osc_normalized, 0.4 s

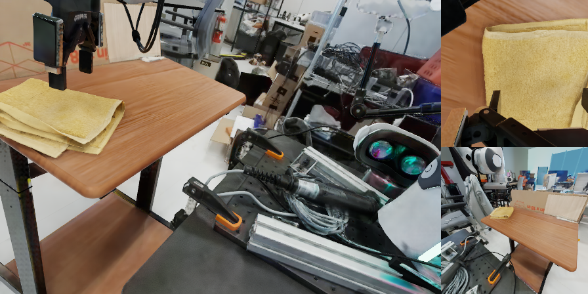R 595 170 69, -2 1 -100, -48 88 2, 89. Camera 216 439 272, 29 -81 -52, -83 -48 28

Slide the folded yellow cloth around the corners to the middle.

[0.012, 0.005, -0.123, 0.000, 0.000, 0.000, -1.00]
